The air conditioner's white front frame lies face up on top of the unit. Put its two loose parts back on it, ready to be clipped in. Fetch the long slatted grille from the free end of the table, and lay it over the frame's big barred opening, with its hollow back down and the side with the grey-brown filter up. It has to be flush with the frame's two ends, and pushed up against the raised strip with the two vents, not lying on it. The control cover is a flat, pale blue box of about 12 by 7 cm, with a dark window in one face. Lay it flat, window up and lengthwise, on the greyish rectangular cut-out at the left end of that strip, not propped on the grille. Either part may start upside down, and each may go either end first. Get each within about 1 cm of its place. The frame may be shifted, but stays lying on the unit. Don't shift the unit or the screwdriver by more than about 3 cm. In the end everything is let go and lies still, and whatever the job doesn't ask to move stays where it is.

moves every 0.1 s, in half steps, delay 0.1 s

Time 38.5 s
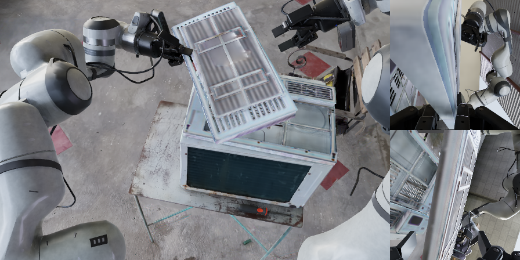C557 R549651418417552480458417463088e582583319 L496671426587484453479402495023e417633354

R509480513518464472500 L524498450497478508490
R509480511520464470500 L528498447497476508490
R507480513520462470500 L531500441497472510490
R507478513520462470500 L531496435497472510490
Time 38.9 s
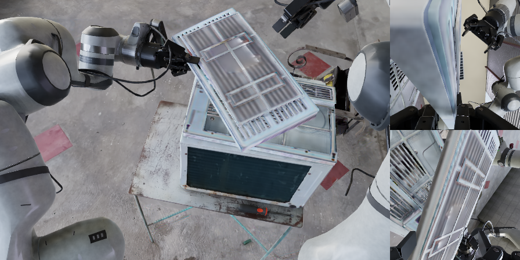C557 R551646420437571469455434440088e579586324 L501670417594488467485401495023e415611344

R509480513520464472500 L534496431497468510490
R511480515520464470500 L534496431497466510490
R507478513520464470500 L538500424497464510490
R507478515520464470500 L539498422497462510490
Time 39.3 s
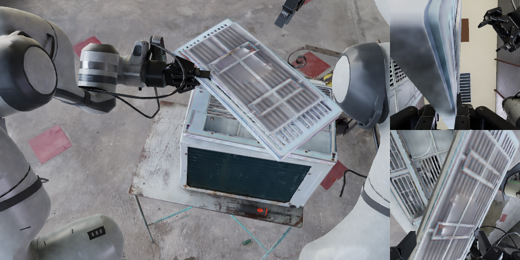C557 R552642423462586467462453420088e575588328 L509670403599494489494400496023e421591326

R507482513518466474500 L540502424497460508490
R509482513518470476500 L536506429499458506490
R507486511514476481500 L531510439500462504490
R505488510513480483500 L527514445500464504490
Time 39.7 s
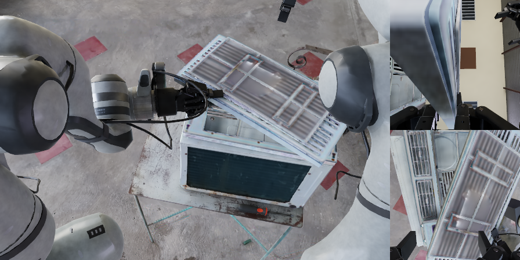C557 R554637425486595472475470408088e571589328 L517672387599500517500400499023e435577305

R502494504505488492500 L528518455500466502490
L524522458500466502490
L523532462502470502490
L519534468502472500490
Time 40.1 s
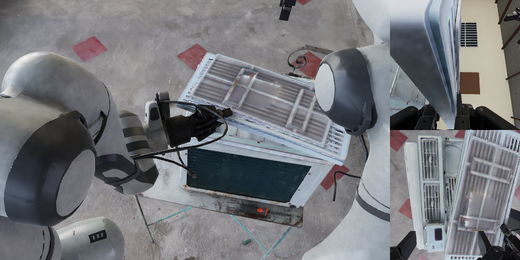C557 R554636426493597475480474405088e569588327 L522677377592503540503400502023e446573290

L518544476502476500490
L514552481504480500490
L509544493504488500490
L504530502504494498490
